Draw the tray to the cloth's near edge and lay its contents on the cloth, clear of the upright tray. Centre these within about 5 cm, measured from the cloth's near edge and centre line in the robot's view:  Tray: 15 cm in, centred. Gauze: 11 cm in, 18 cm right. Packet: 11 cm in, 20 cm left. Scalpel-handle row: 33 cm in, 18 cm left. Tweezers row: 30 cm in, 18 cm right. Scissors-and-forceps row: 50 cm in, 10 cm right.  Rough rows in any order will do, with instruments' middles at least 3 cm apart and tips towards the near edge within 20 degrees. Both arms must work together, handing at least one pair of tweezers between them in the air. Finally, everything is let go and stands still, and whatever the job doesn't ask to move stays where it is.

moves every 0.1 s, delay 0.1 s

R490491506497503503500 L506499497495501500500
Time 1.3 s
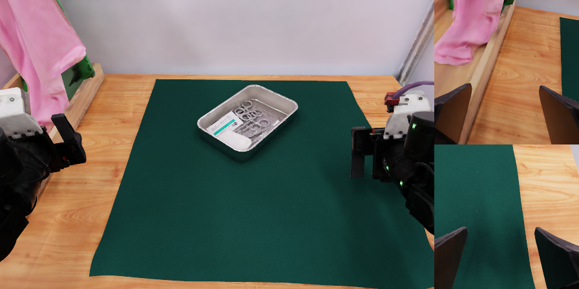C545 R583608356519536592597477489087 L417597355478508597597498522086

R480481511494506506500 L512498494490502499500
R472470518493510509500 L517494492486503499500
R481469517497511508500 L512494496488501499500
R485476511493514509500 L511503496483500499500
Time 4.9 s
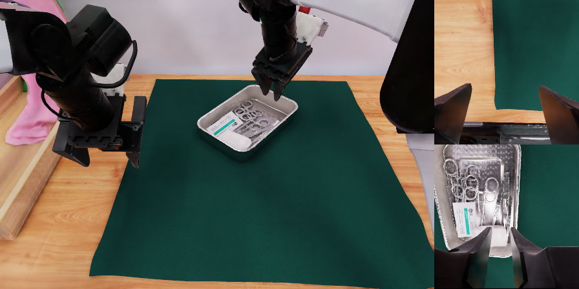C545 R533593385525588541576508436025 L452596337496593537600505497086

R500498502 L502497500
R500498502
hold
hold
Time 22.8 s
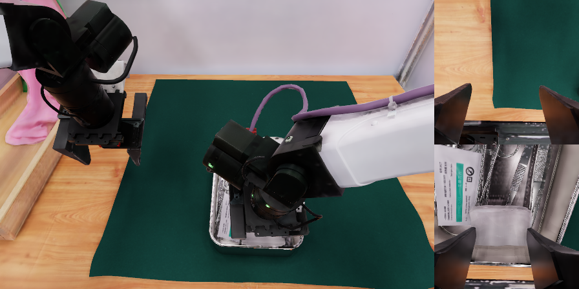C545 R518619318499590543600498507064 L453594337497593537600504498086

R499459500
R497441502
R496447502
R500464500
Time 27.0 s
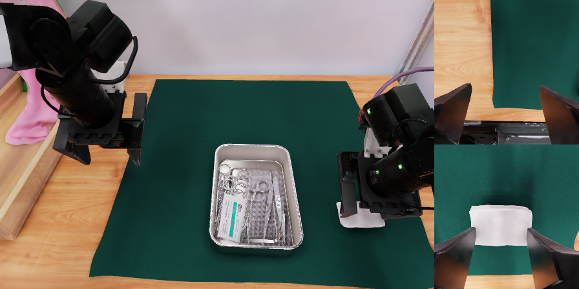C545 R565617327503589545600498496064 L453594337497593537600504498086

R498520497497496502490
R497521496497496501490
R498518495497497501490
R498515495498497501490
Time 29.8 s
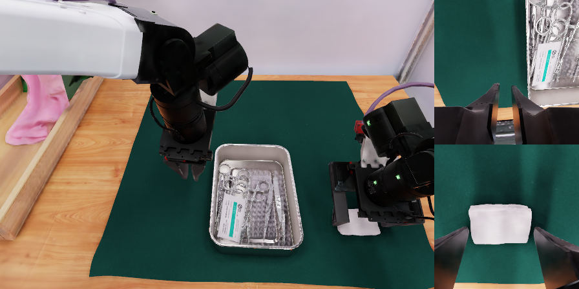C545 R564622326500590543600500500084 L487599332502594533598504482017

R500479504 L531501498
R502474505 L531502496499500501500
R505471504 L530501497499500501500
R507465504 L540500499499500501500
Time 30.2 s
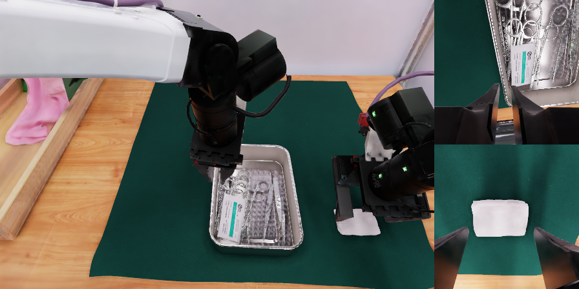C545 R565617326500590543600500500084 L500600331503595532598504479017

R505471504 L530501498
R507469502498499500500 L530502495499501502500
R511468501496498500500 L529502495499501502500
R513463503496498500500 L535501497
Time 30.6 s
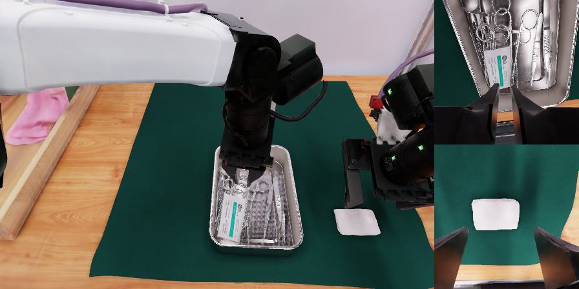C545 R567609327501590544600500499084 L511601331504595532597504476017

R508472503498498500500 L534508496499501502500
R502486498497497500500 L526515495498501503500
R499496494496497500500 L513513497499499503500
R499497496497498500500 L504516499499498502500
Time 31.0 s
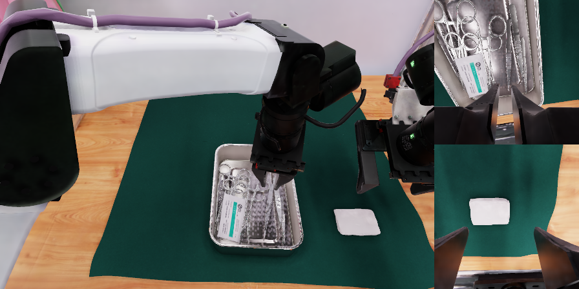C545 R570602329501590544600499499084 L523604330505595531596503473017

R499496498 L500515500
R499495500 L500517501
R499495501 L499516500
R499495502 L500516501
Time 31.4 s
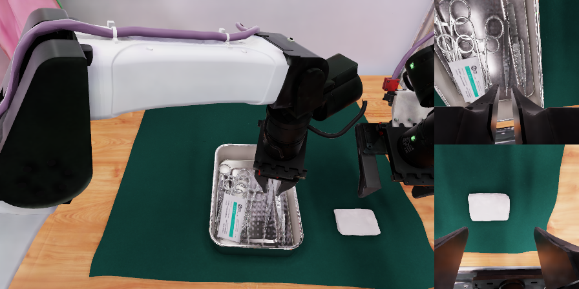C545 R570602328501591542600499500084 L523607329504595530596504473017

R499497502 L501515501
L501516501
L500516501
L500516501
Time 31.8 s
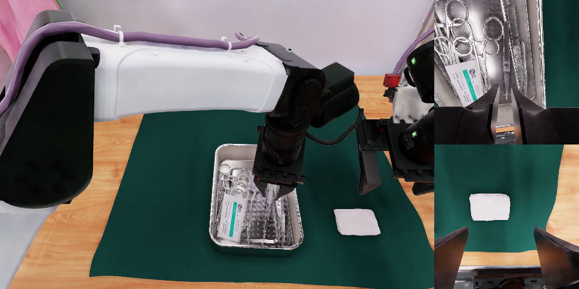C545 R570601328500591542600499500084 L523610329504595530596504473017

L500516501
L500516501
L499513501
L499511501
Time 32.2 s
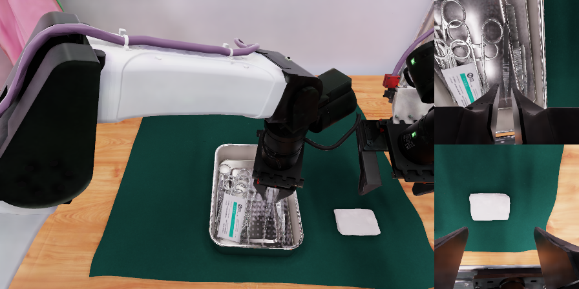C545 R570601328500591542600499500084 L523613329505595531596504473017

L499509500
L498509500
L498509500
L498509500
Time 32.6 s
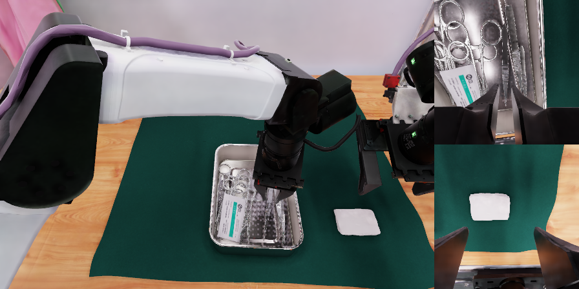C545 R570601328500591542600499500085 L524613330505595531596503474017

L498507500
L498505500
L499502501
hold
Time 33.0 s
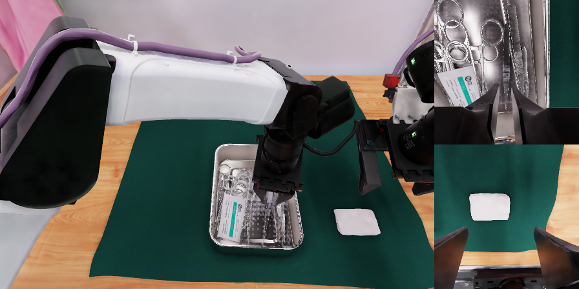C545 R570601328500591542600499500085 L523615329504595530597504475017

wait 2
L500503501
L501508500
L501512500
L500514499
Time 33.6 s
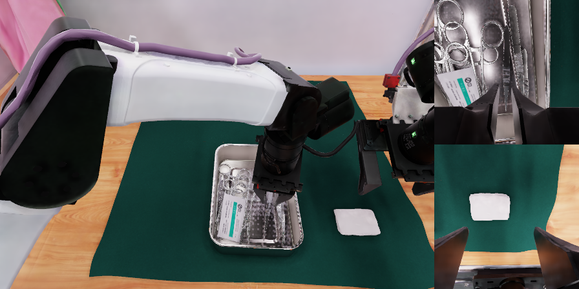C545 R570601328500591542600499500085 L523616330504595531597504475017

L501511499
L501509499
L502507500
L501508499
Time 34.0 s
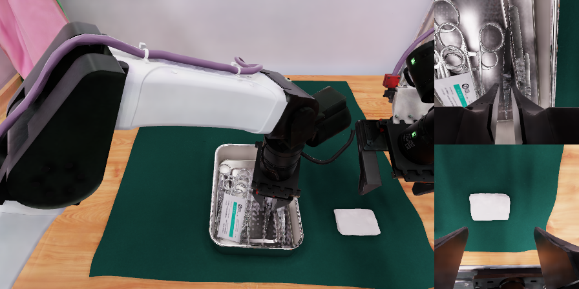C545 R570601328500591542600499500085 L523619329503595530597505475017

L501508499
L500508499
L501508499
L500506499
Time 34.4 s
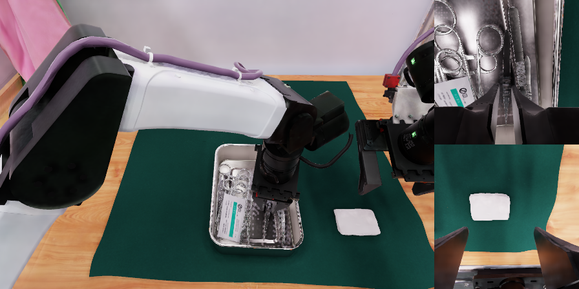C545 R570601328500591542600499500085 L523622329503595531597505475017

L501504499
L500502499
hold
hold
L499502498
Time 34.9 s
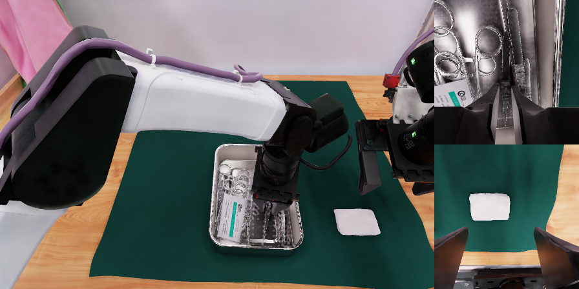C545 R570601328500591542600499500085 L523623330504595531597504475017

L499501498
L499501498
L499501499
L499501498
L499501498
L499501498
L499501499
L499501499500500501483
L499501499500500501483
L498501499499499501490
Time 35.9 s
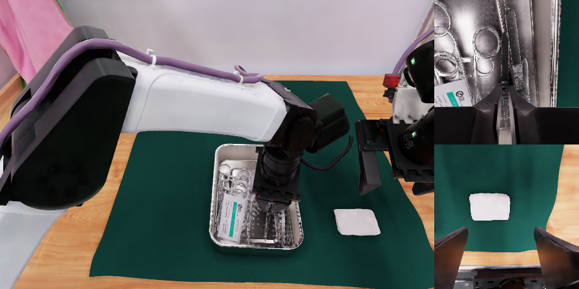C545 R570601328500591542600499500085 L524623329504595531597504475009

L497501499499499501492
L497501499499499501492
L497501499499499501492
L497499499
L497496499
L497490499
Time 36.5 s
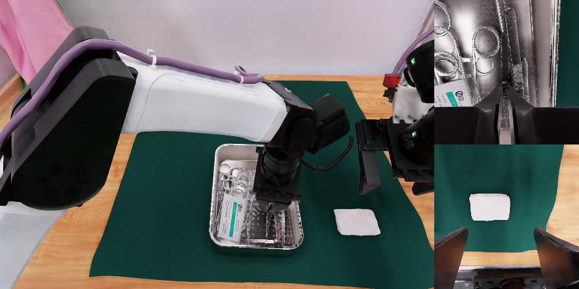C545 R570601328500591542600499500085 L524623329504595532597504475009

L497484499
L498470499
L499456500
L503441502
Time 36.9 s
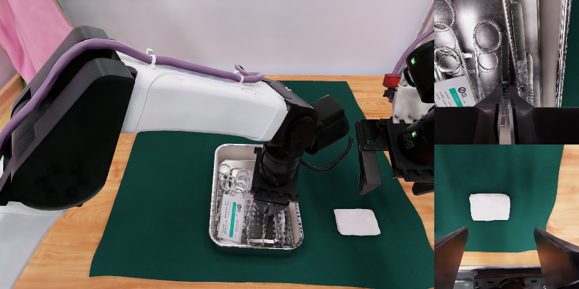C545 R570601328500591542600499500085 L523622329502595530597506476009

L505430504501500497492
L505442503502500497492
L503458502502500497492
L500475500
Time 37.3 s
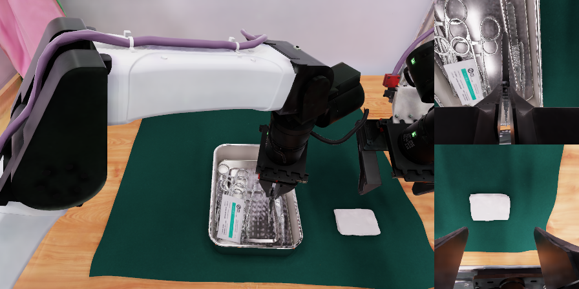C545 R570601328500591542600499500085 L524610329501595530597506476009

L501479501501501497492
L505479503502501496492
L507479504503501495492
L507479504503501494492
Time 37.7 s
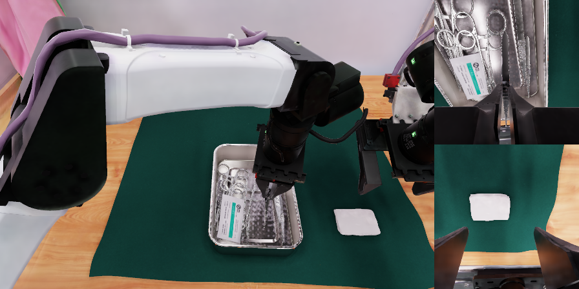C545 R570601328500591542600499500085 L522608328498596528597509476009

L507482504503501495492
L505485503502501496492
L505488503502500496492
L502493501
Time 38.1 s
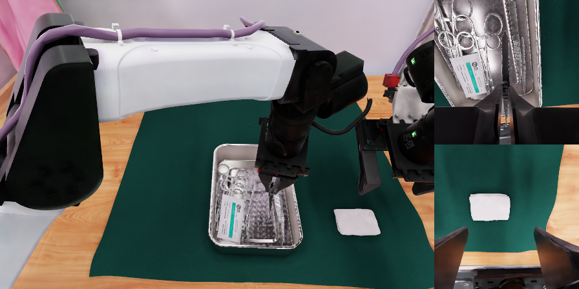C545 R570601328500591542600499500085 L523605329501595530597507476009

L500498500
hold
L500505500
L499506500
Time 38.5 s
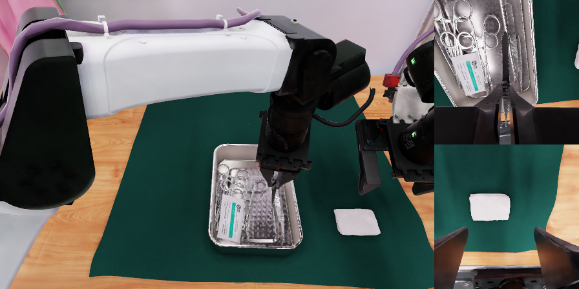C545 R570601328500591542600499500085 L524602329504595531597504476009

L499506500
L499506500
L499506499
L499505499
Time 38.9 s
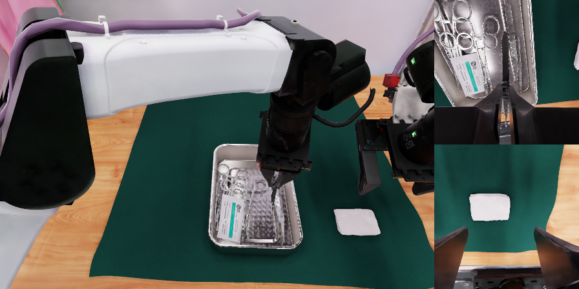C545 R570601328500591542600499500085 L524602329504595531597504476009

L499504499
L499504500
L499504499
L500503499
L500502500
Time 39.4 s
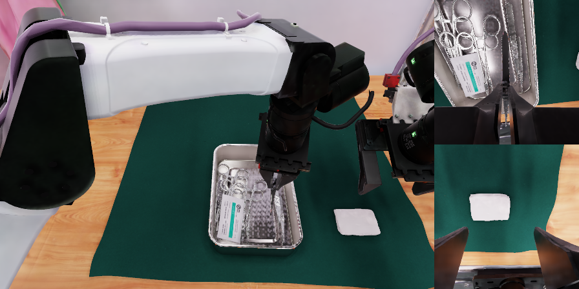C545 R570601328500591542600499500085 L524603329503595531597504476009

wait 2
R495497514499500506500 L502500509499499496492
R490493527499500511500 L504499518498498491492
R485490539499499516500 L506498525498497486492
R483490542499499518460 L505496531498496483492
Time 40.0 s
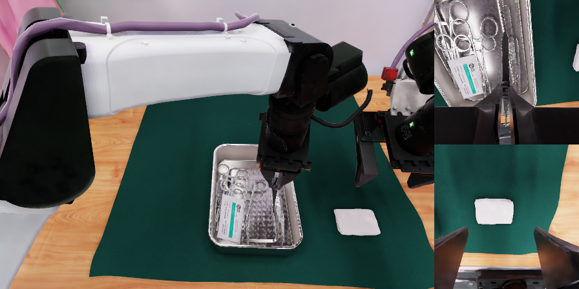C545 R569600333496591541600504500085 L524604331506595530597501477009

R480489542499498520460 L507489533498496481492
R479488541499497521460 L513480532500497478492
R479488541499497522484 L517475532501498476492
R478488540498498522488 L516476531501498476492
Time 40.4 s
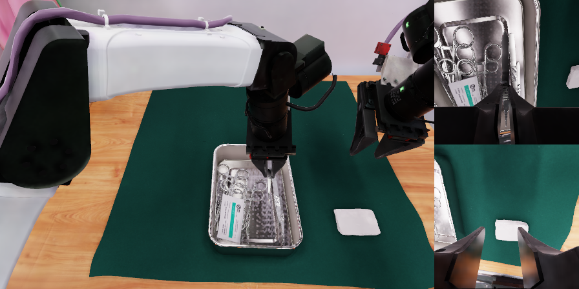C545 R565596347481589540598521500039 L524607340516595527598489484009

R478488539498498522500 L515478531500498476492
R477488538497498522500 L514480532500498477492
R477488535497498523500 L514481532500498477492
R478488534496499523500 L515480532501497476492
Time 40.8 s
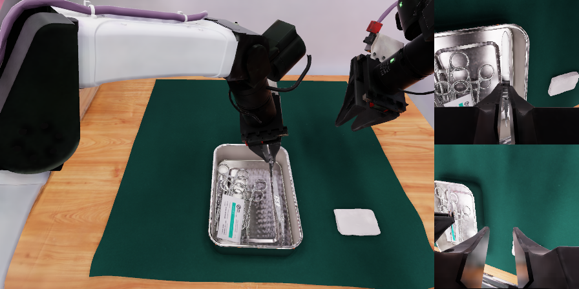C545 R560593361466585541593536503031 L525607348528592527596474489009

R478488532495499523500 L516481532501497476492
R478488532494499524500 L516483532500497475492
R479488530493498523500 L517481533500496475492
R476493526493498522500 L517484538500495473492
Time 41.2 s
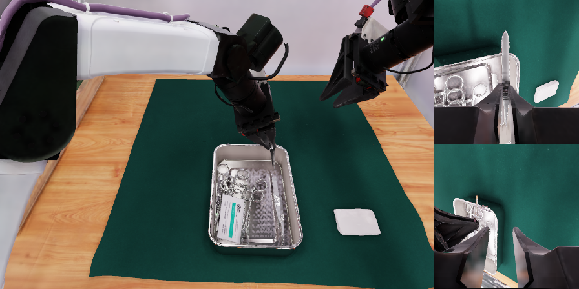C545 R554589377449576541584554504031 L527606358544585527589456493009

R476496520493498520500 L517488539499495473492
R479499509493499516500 L515493531498497477492
R478504502494499512500 L513497520498499484492
R479508497495499508500 L511500508498501490492
